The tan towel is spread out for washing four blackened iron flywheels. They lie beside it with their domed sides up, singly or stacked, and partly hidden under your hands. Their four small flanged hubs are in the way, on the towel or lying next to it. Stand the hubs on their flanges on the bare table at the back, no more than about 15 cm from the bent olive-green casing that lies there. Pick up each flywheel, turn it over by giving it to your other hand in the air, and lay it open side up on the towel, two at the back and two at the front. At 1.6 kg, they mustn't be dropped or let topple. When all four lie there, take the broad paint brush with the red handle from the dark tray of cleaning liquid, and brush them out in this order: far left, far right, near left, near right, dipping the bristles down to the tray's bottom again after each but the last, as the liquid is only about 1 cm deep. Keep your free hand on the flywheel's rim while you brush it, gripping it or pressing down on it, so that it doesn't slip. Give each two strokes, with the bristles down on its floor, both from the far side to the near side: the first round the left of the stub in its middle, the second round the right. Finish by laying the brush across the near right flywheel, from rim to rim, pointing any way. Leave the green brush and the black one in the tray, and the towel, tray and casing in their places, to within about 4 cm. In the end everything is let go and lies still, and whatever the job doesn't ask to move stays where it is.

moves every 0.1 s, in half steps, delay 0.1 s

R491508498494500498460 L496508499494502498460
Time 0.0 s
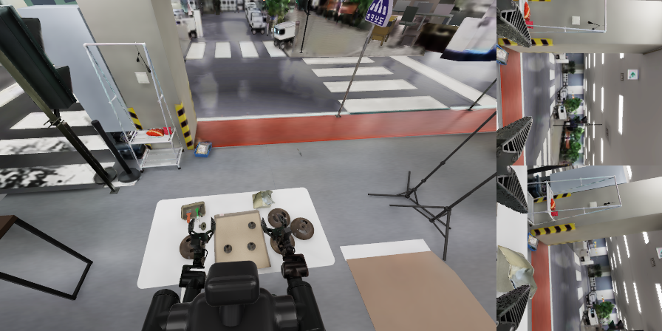C547 R538775406466502594593511534094e569763259 L437765397495483598600500505094e437766248

R484518494490500494460 L493514496487506497460
R460536485475500487460e540490502 L481526492472512492460e431490476
R444556476461500481475e544490513 L473538488463516488467e403484476
R421560470455496475491 L473544485455522488482
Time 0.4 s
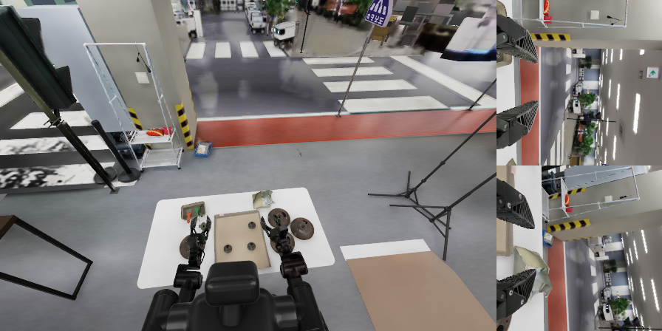C547 R534782404468519593595509531056e571763260 L434771396500498600600494500054e430765246

R415562470451498474500 L469554484446524486491
R417550477457498477500 L458546485446524486500
R423540483461498481500e458508587 L455542488448524485500e412478562
R445528491473500485500e472502571 L451542490448522485500e412472583
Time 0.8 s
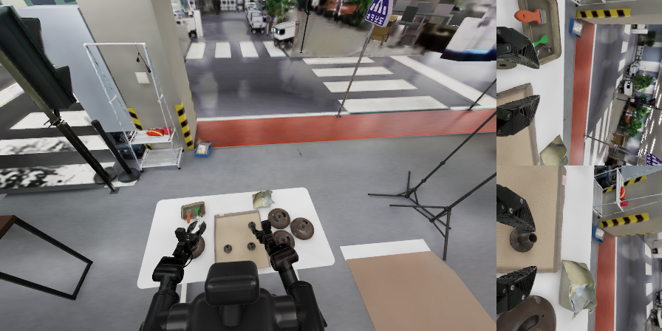C547 R519798397475555580596502529051e568764270 L430785392521536591597478487041e413761249

R466512500485500490500 L445546493446522486500
R483508499493500496500 L451542496453520487500
R492500501 L455536501458518488500
Re522494508 L473526501471512491500
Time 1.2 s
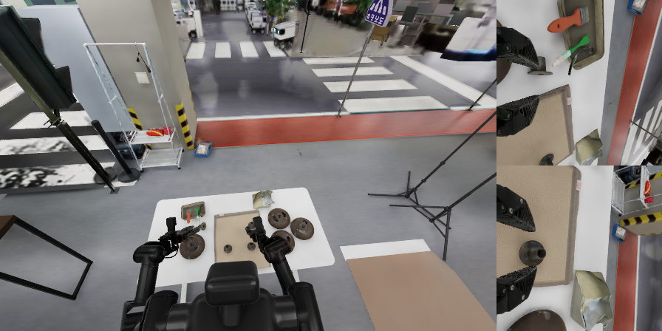C547 R513800397478564574596500529051e564764279 L422796388540563567590461482041e398754266

Re526494509 L481514505483506496500
R507502504 L494508500491504498500
L496502502
hold
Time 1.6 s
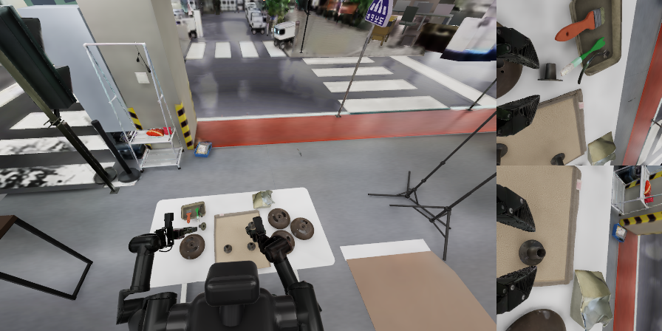C547 R513800397478564574596500529051e566763280 L419799388545569557588456483041e393749275

hold
hold
hold
hold
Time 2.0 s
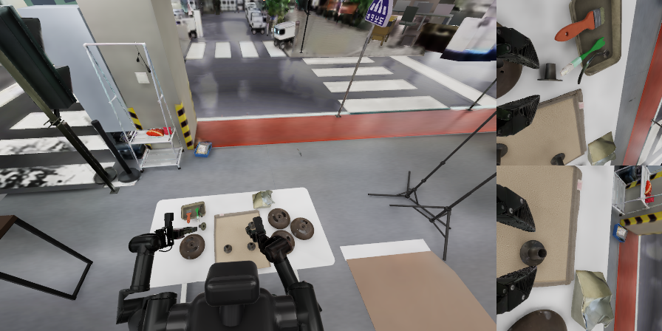C547 R513801397478564573596500529051e567763280 L419799388545569557588456483041e393749276

hold
hold
R499510504 L506512505500502500483
R501522508 L509522511500504500483
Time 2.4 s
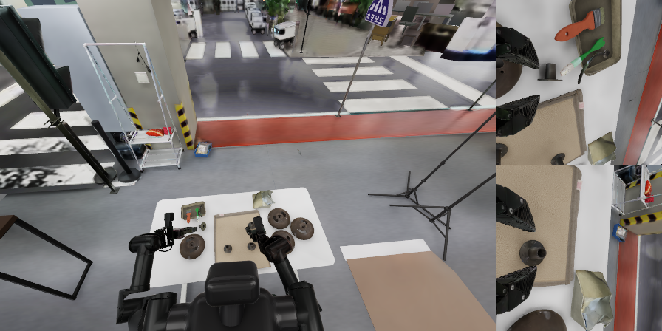C547 R513801397478564574596500528051e567763281 L419799388545569557588456483039e393749276

R502544520 L516538518500506500487
R502558528 L521546525500506500495
R500554528e511492527 L523544522
R494542529500502500500e509492533 L523532522
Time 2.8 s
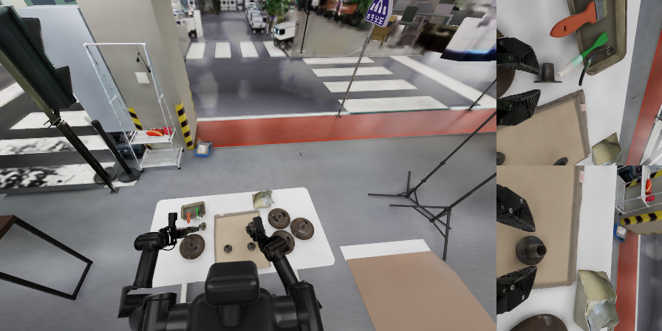C547 R513809401478564574596500528051e567763283 L422807392547569555588456480025e394749279

R497528529 L519522521
R492524522 L516518518
R494512513498498499460 L509510511500502500476
R495502503500498500460 L505504504500502500476
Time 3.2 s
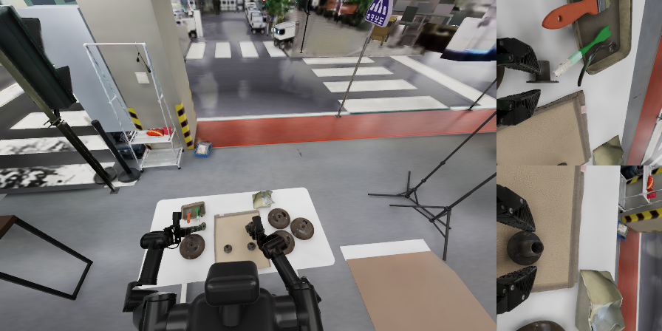C547 R513815406479564574596500527047e568761287 L425812395548569555587456479020e397750283

R497498500500500500460 L500500503500500500484
R498500499500500500476
R498500499500500500478
R498500499499500502478
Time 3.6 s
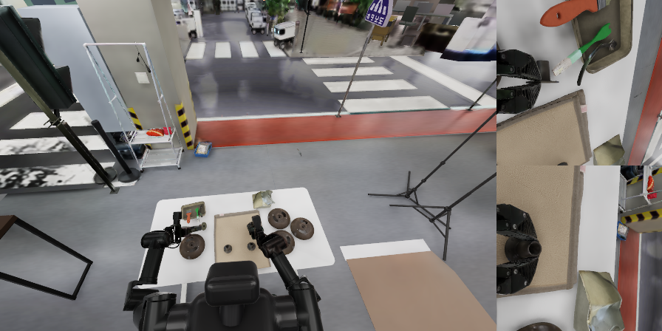C547 R512815407479564574596500528023e567761288 L425812396548569554587456479003e397749283

R498500499499500502478
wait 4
R498488499 L502490494
R498474499 L506478487
R506440505 L516456477
